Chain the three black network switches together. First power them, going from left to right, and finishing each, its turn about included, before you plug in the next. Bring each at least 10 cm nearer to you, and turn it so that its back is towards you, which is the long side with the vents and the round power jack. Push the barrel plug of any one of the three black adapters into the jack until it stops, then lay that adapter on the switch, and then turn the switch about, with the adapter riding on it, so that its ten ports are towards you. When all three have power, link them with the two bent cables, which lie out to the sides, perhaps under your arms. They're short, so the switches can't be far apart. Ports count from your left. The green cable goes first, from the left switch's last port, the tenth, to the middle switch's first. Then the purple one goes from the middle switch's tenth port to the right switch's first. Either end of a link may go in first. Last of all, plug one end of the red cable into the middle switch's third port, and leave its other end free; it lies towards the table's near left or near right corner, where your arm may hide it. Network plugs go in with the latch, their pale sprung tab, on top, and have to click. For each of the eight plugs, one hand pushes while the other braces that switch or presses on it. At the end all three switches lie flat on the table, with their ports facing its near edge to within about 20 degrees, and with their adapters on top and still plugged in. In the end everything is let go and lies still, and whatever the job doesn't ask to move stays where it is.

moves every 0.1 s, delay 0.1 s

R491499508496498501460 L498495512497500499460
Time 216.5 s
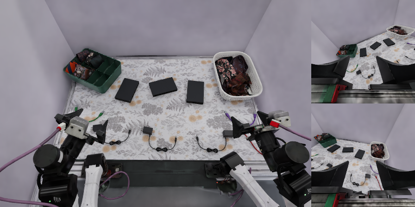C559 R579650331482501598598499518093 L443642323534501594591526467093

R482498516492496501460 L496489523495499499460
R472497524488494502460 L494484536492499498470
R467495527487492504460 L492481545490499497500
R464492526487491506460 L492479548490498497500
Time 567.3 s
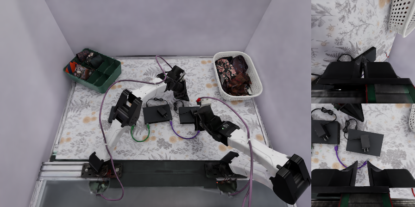C559 R554725356486571569598502518030 L542729393564576513577437485000

R507510497498487501500 L508503496
R499504500500489502500 L506504495
R493505501500490502500 L504503496
R489507502500492502500 L501503499
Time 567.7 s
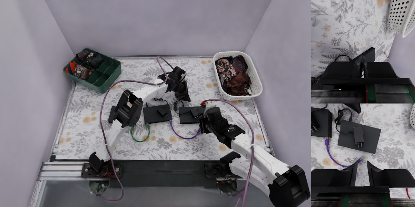C559 R559728355484573567597501523030 L544729392565575513576437485000

R489508503500493503500 L499502501
R490509503500494503500 L499501502
R490509504501495503500 L499500501
R491509505501496503500
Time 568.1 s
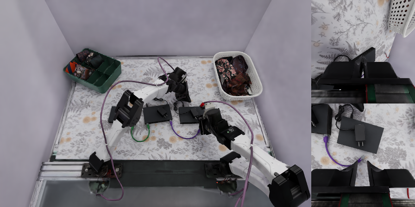C559 R558731354482573566597501525030 L544730392564575513576437485000

R491507505501496503500 L499499501
R491503506501496503500 L499499501
R491500506501496503500 L499499501
R491499505500496503500
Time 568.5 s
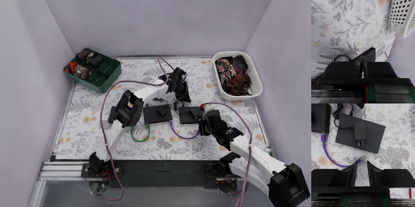C559 R558732354482572567597501526030 L544730392564575513577437485000

R491500504500496502500
R492500504500496502500
R493499504500497502500
R494498503501498502500
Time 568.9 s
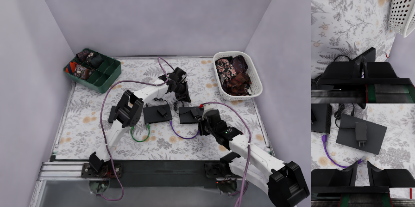C559 R557733355480573565596502528030 L544730392564575513577437485000

R496497502
R498497502
R499498501
hold
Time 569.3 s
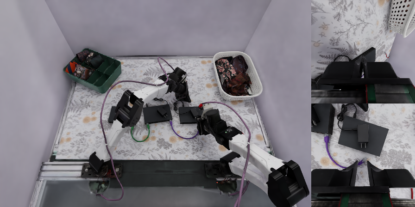C559 R556733355478572566596503529030 L544730392564575513577437485000

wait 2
R500494500 L500506500
R500489500 L500513499
R501478500 L500518498
R501468500 L500521496
R502472499 L501516497
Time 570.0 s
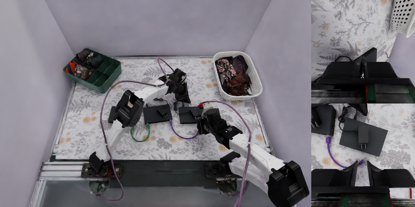C559 R555728356478571567596503529030 L543734391564576513577438486000

R503485495496507499500 L502512497
R505501491492514498500 L503510496
R507508491490521498500 L503508496
R507508493491526498500 L503504497
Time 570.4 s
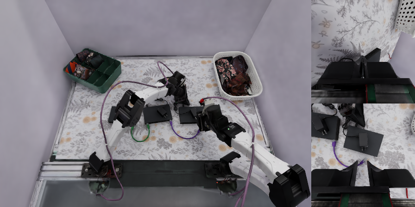C559 R555725356481573566597504523030 L543738390564576512577438486000

R510507496493530498500 L504499498
R511506497495532498500 L505497499
R512507497497533498500 L504498498
R513507497499534498500 L503498497
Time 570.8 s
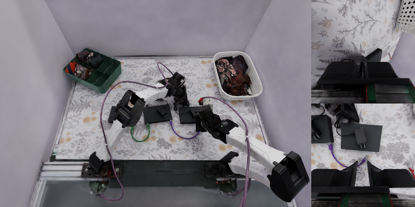C559 R555728354496577563600504501030 L543738390564576513577437486000

R513506497501534498500 L502498498
R513505498502534497500 L501498499
R514504499504534497500 L500496501
R514504499506534496500 L500496502
